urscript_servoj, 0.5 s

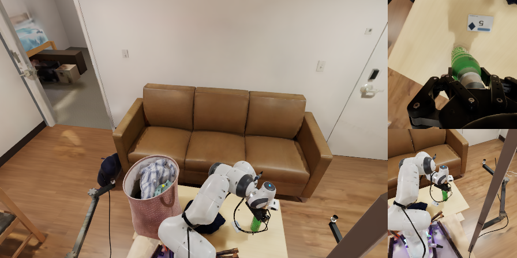R joints -23 59 -12 -101 28 157 -3, 488 -369 156, 0 1 -100, 78 62 1, 61. Camera -377 -121 1548, 76 18 -62, 23 -97 0
servoj([-0.4038, 1.0257, -0.2160, -1.7569, 0.4870, 2.7359, -0.0528])
rq_move(78)

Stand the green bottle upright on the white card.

servoj([-0.3664, 0.9264, -0.2465, -1.8370, 0.4773, 2.7033, -0.0386])
rq_move(133)
